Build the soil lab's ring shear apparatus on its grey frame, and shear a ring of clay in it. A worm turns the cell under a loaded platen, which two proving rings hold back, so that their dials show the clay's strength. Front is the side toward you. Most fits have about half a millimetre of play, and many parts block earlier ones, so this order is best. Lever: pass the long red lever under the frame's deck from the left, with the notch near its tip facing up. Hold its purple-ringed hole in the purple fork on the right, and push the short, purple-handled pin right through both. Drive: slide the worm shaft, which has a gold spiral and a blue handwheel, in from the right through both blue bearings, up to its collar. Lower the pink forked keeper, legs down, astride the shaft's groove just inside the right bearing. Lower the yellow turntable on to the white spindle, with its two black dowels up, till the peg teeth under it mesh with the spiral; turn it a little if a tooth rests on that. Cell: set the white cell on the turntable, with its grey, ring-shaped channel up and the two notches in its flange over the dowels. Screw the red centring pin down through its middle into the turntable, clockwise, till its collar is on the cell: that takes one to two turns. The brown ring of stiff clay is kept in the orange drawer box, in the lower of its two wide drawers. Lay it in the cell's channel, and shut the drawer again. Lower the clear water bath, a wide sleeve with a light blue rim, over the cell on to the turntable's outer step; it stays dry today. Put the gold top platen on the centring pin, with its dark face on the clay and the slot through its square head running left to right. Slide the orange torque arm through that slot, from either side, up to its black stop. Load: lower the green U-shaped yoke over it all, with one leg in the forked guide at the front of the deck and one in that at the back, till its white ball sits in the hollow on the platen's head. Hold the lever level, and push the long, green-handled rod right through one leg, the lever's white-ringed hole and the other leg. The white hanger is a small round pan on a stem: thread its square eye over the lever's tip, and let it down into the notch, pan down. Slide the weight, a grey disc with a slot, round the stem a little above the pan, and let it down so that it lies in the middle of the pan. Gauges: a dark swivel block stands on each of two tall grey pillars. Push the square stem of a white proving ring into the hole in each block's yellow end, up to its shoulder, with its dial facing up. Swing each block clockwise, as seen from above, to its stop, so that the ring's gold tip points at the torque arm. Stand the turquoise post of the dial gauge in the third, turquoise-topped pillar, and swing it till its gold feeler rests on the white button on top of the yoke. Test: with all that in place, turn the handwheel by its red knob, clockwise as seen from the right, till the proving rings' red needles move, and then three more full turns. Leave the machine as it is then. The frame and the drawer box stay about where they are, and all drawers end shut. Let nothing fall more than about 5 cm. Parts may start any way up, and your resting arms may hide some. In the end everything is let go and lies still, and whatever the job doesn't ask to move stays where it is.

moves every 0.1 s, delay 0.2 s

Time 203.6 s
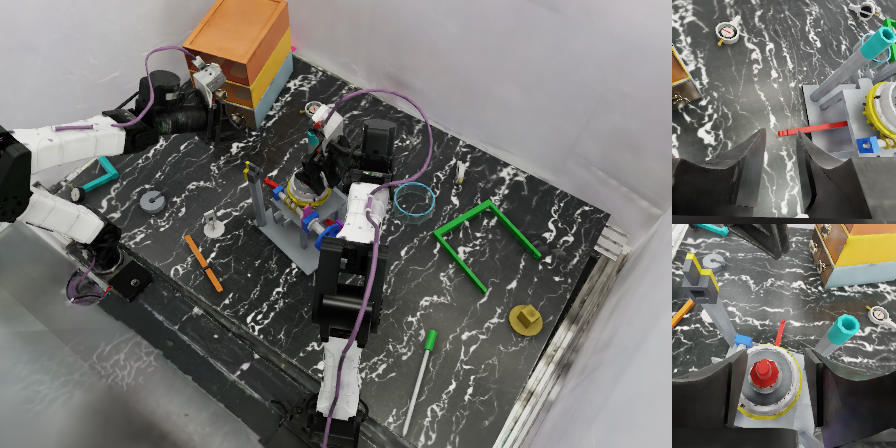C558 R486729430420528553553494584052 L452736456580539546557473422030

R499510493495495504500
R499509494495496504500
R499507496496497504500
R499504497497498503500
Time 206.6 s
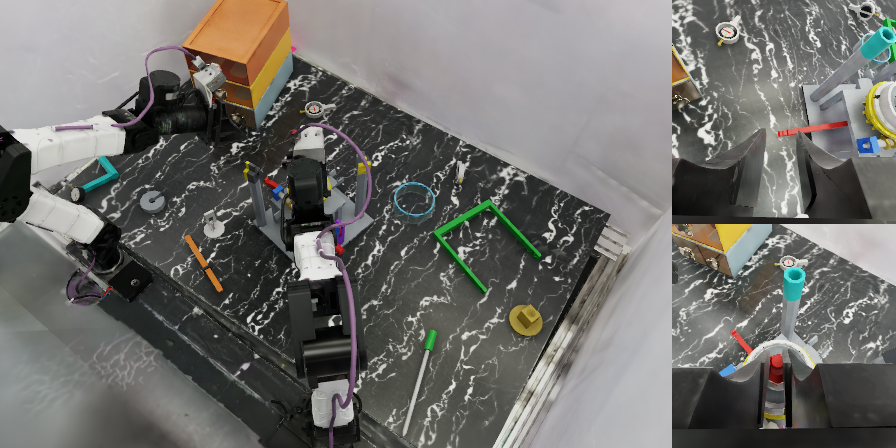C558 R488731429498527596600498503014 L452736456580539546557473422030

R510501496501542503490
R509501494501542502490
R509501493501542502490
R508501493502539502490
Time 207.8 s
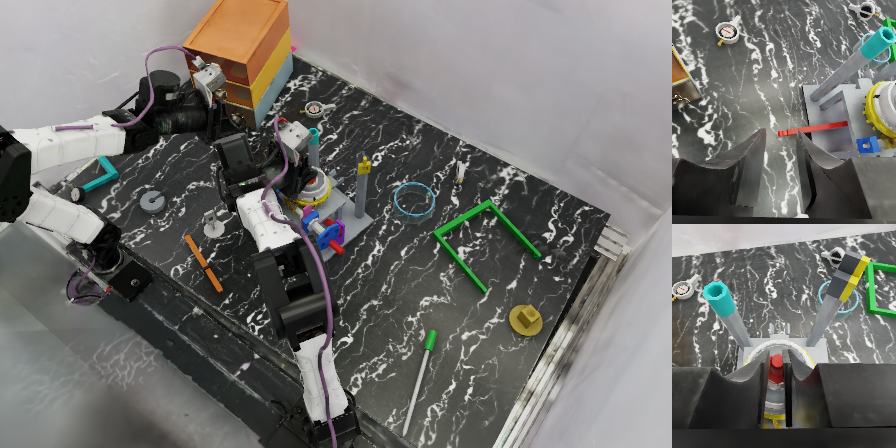C558 R492731428570528566569500427014 L452736456580539546557473422030

R500499496500503497500
R502496496500503496500
R503495497500503497500
R504496498500502498500
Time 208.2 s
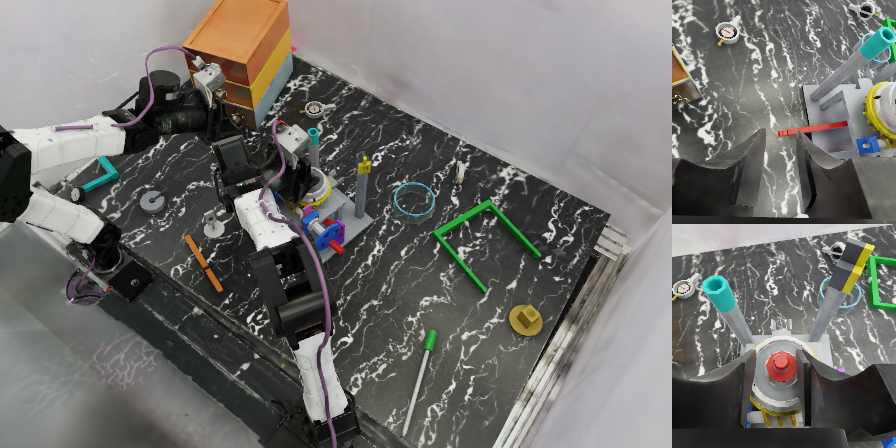C558 R491733428570528565568501426040 L452736456580539546557473422030

R502497499500496498510
R500498500500490499510
R499499502500476499518
R497495503501463500512
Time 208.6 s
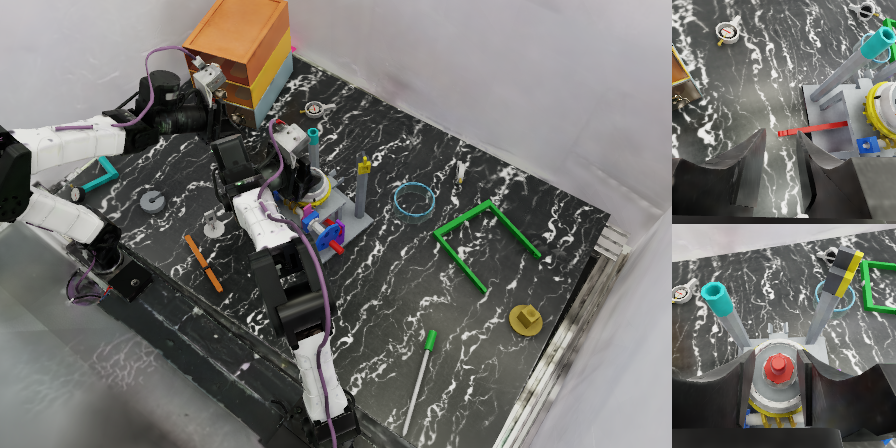C558 R492732427572526564567500425045 L452736456580539546557473422030

R491484507503451502508
R490483512504443502500
R485482516505439501500
R481482513506436500500
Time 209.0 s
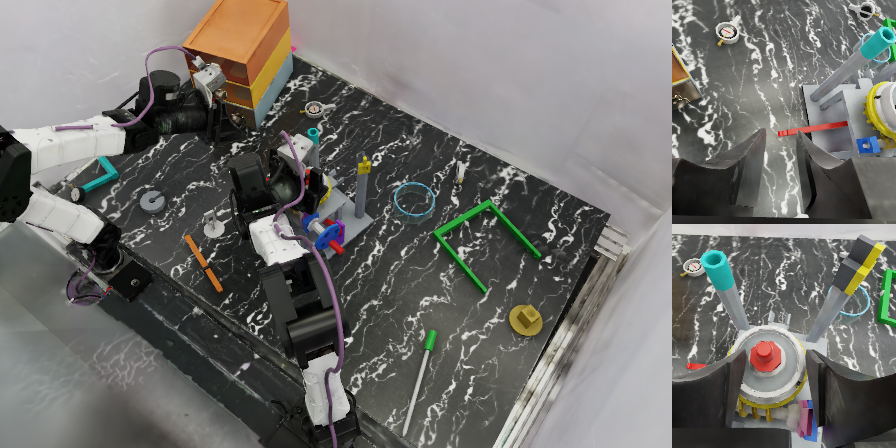C558 R493735425553530580584497446060 L452736456580539546557473422030

R478483509506434499500
R474484504507433498500
R472485498507432498500
R472485493508431498500
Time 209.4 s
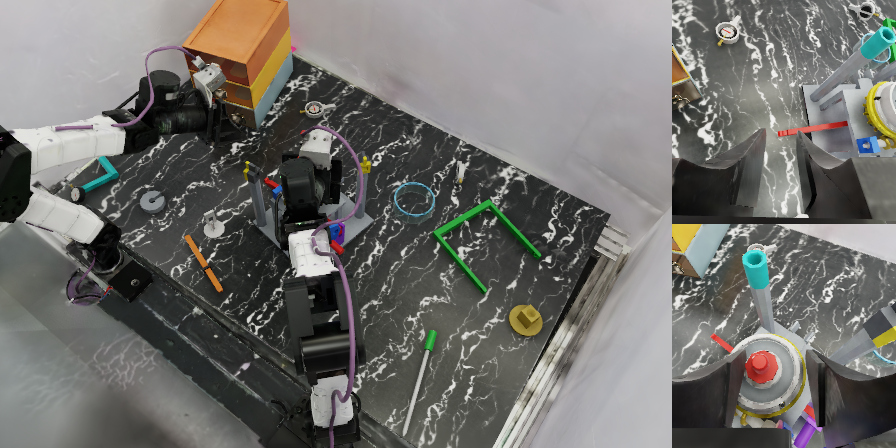C558 R493735429507532594600502492060 L452736456580539546557473422030

R473486491508432499500
R473488491508432499500
R475490487507438499500
R478491483507444500500
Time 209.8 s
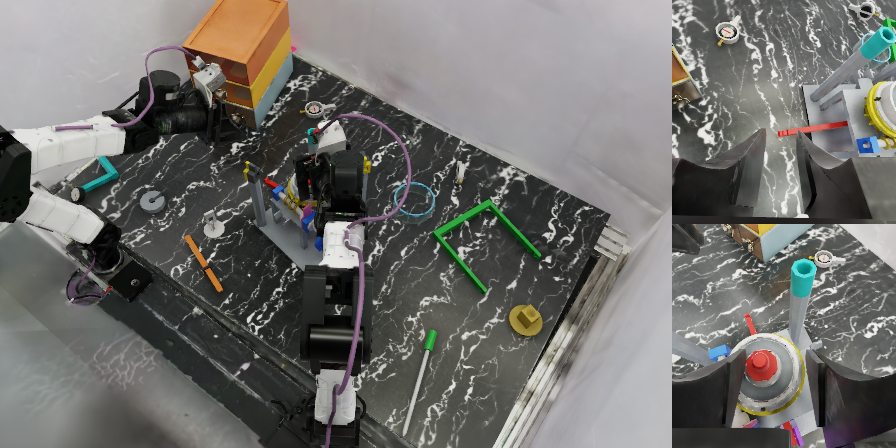C558 R491734431457531585590503544060 L452736456580539546557473422030

R482492480506456501500
R486493480505465502500
R490495479504476503500
R492496481503483504500
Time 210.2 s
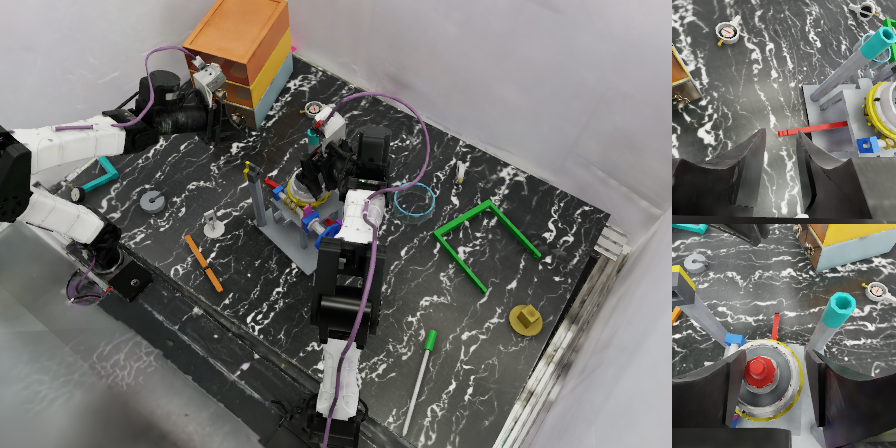C558 R487733432426531560563501578060 L452736456580539546557473422030

R493496484503487505500
R495494488504490505500
R496492490504491505500
R497492492504492505500
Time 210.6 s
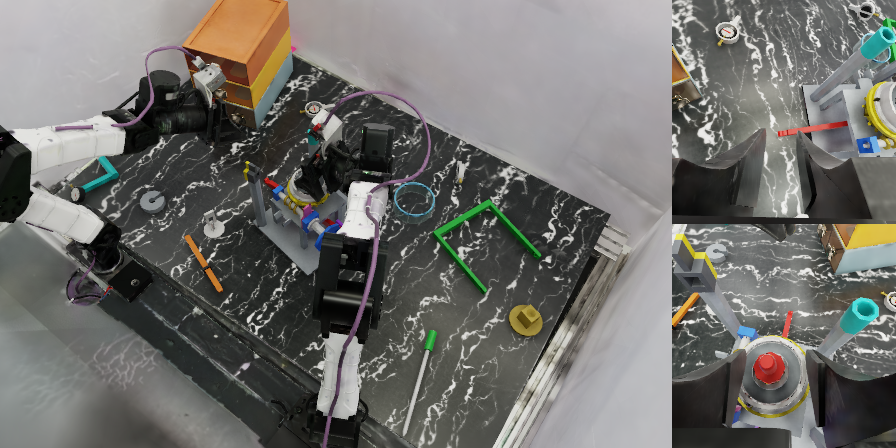C558 R486734429420532551554501584060 L452736456580539546557473422030

R497493492503493505500
R496494493502494504500
R495495495502495504500
R495497496501496503500
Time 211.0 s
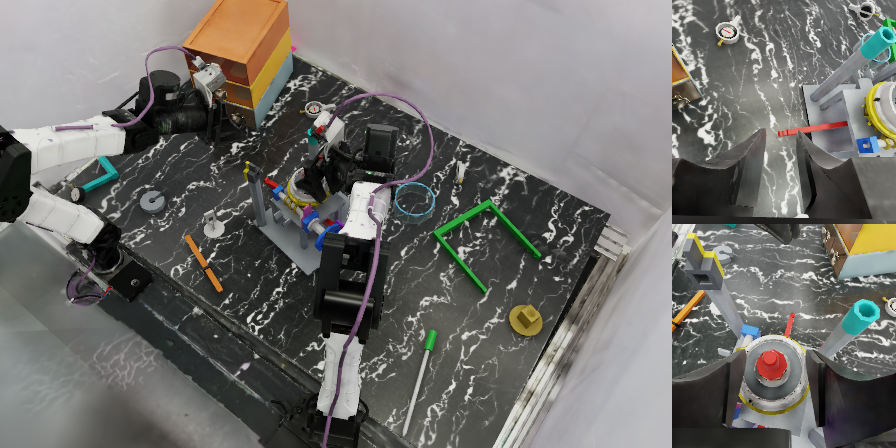C558 R486733428418529549551499586060 L452736456580539546557473422030

R497499498
hold
hold
R501502501
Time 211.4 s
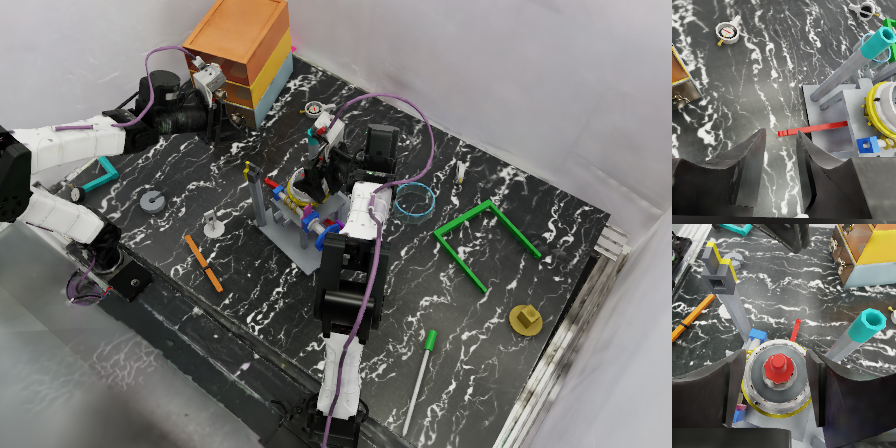C558 R485731427415526546547500588060 L452736456580539546557473422030

R501501501
hold
hold
R501501500499501499460
R501501500499501499460
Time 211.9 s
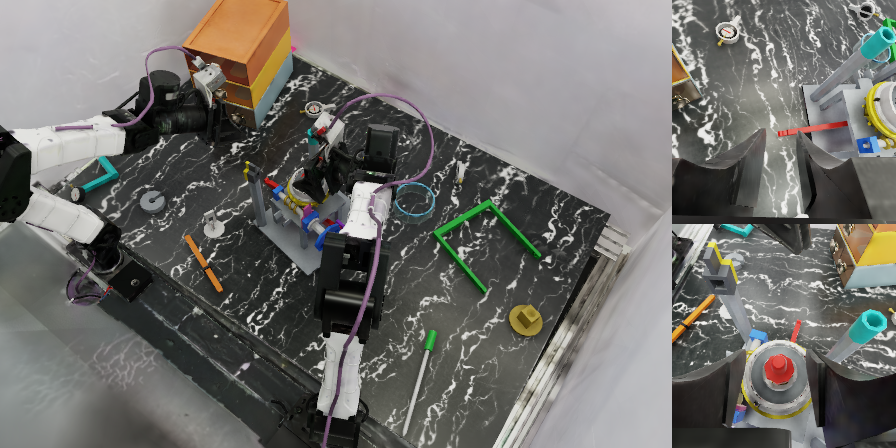C558 R485731427415526545547500588060 L452736456580539546557473422030

R501502500499501499460
R501502500499501499478
R501501500499501499483
R501501500499501499488
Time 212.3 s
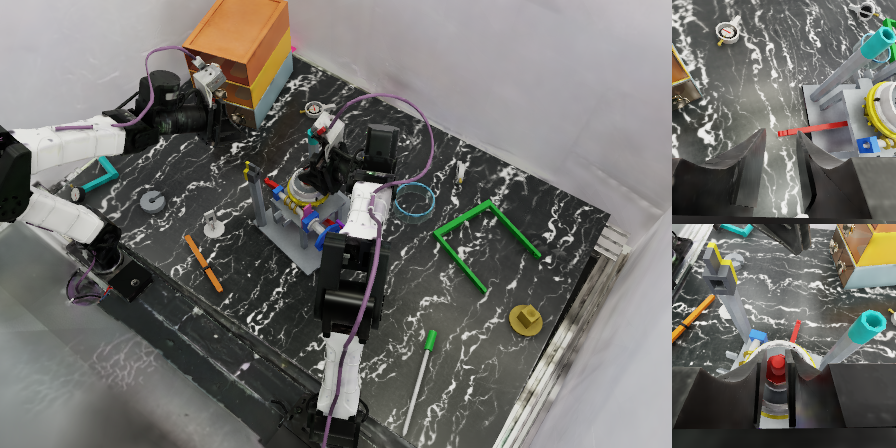C558 R485731427415526545547500588016 L452736456580539546557473422030

R501501500499501499488
R501501500499501500488
R502502501499507500490
R503502502499512500490
R504502503500522500490
R504502503499529500490
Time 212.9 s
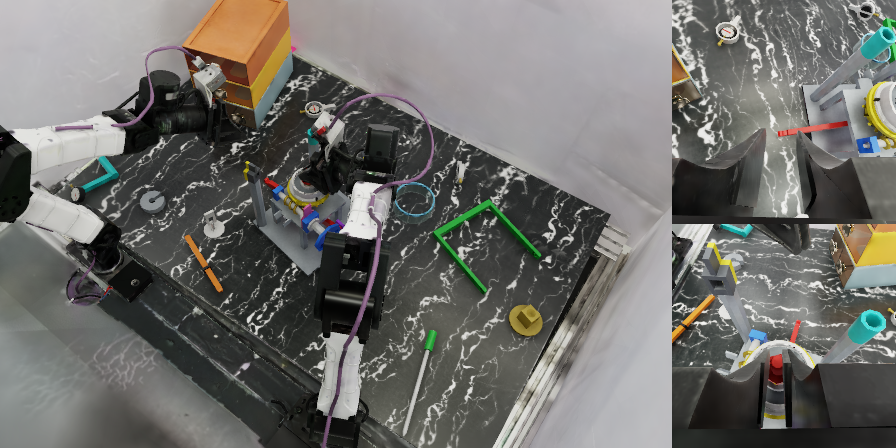C558 R485731427415525546548499588013 L452736456580539546557473422030

R504501505498536501490
R506501506497539503490
R507502506497541504490
R509501505497542505490
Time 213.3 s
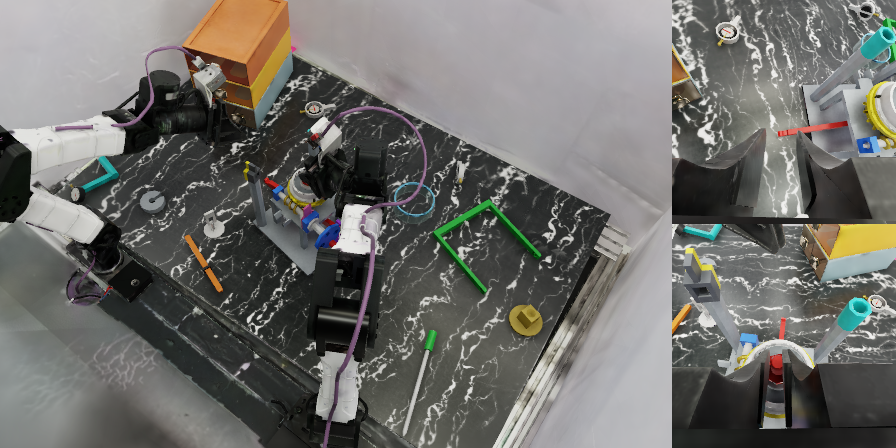C558 R485731427428525565566495575013 L452736456580539546557473422030

R509501504497542505490
R509501504498542505490
R509502502499542505490
R509501501500542505490
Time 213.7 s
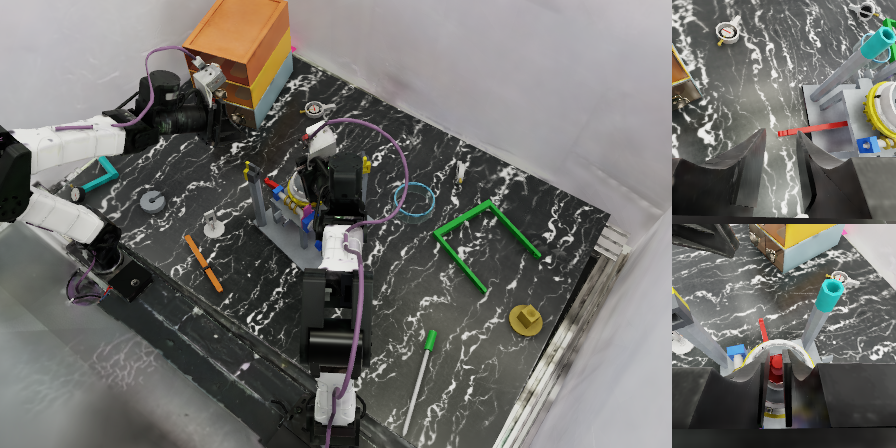C558 R487731428456526586588497547013 L452736456580539546557473422030

R510502500500541505490
R510502499501541505490
R510502498501541505490
R510502498501541505490
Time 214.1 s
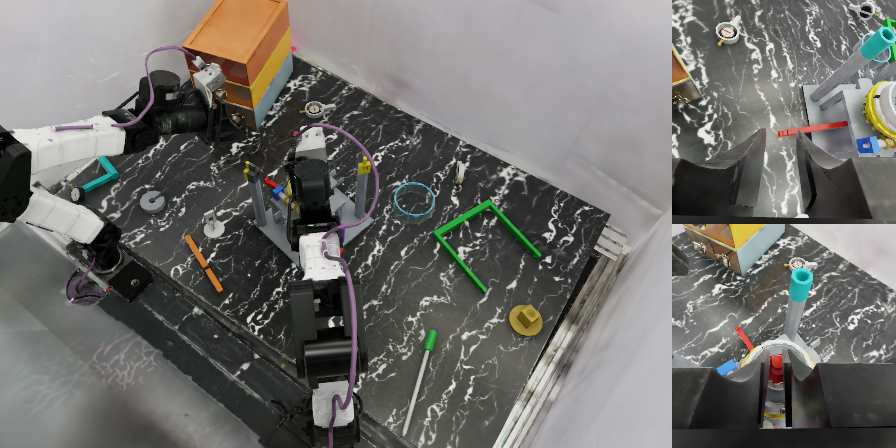C558 R488731429490527596599497512013 L452736456580539546557473422030

R509502498501541505490
R508503497501541505490
R508503496501541504490
R508503495502541504490
